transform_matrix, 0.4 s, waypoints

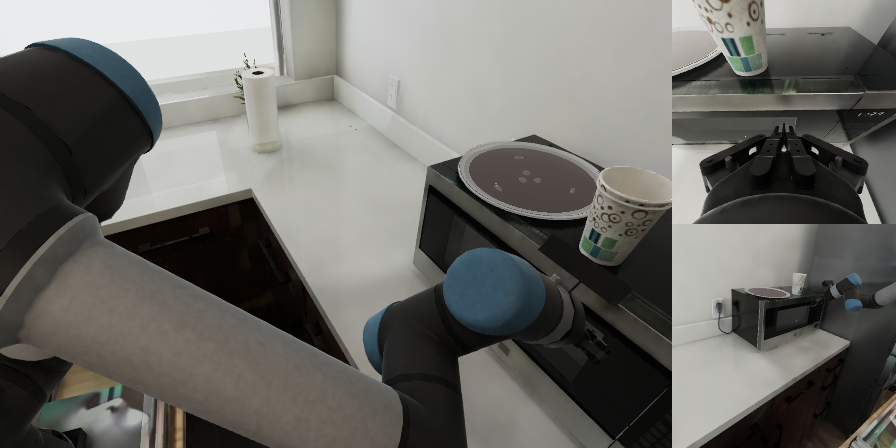R 799 -107 258, 75 13 -65, 17 -99 0, 1. Camera 386 -333 705, 22 75 -62, 96 -29 0
matrix: 0.637 0.172 0.752 0.799 0.109 -0.985 0.133 -0.107 0.763 -0.003 -0.646 0.258; gripper: 0.001

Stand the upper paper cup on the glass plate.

matrix: 0.545 0.182 0.818 0.763 0.196 -0.977 0.087 -0.047 0.815 0.113 -0.568 0.417; gripper: 0.020
